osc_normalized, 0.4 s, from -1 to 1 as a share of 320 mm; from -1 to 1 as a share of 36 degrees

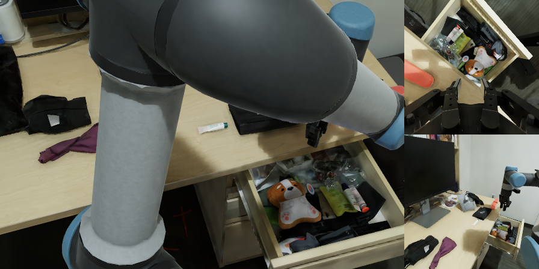R 334 -387 83, 0 0 -100, -66 75 0, 36. Camera -194 32 851, 60 -19 -78, -30 -95 0

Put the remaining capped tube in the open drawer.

[0.336, 0.400, -0.036, -0.004, -0.003, 0.858, 0.14]
